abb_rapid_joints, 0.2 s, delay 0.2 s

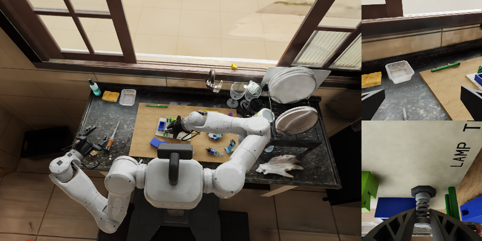R joints -3 -51 -25 -107 -109 -20 -11, 366 78 61, 9 70 -71, -99 12 0, 15. L joints 121 -77 -165 -123 -21 32 -83, 256 412 215, 88 -38 -28, -39 -92 -1, 90. Camera -178 -25 1209, 47 2 -88, 6 -100 1
T_ROB_R: MoveAbsJ [-2.6,-51.3,-24.8,-107.0,-109.3,-20.4,-11.1], vmax, fine, tool0;
T_ROB_R: g_MoveTo 14.9;
T_ROB_L: MoveAbsJ [121.4,-77.2,-164.6,-122.9,-21.5,31.6,-82.8], vmax, fine, tool0;
T_ROB_L: g_MoveTo 89.8;

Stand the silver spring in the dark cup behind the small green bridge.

T_ROB_R: MoveAbsJ [-3.0,-51.6,-25.1,-106.7,-109.6,-19.9,-10.9], vmax, fine, tool0;
T_ROB_R: g_MoveTo 0.0;
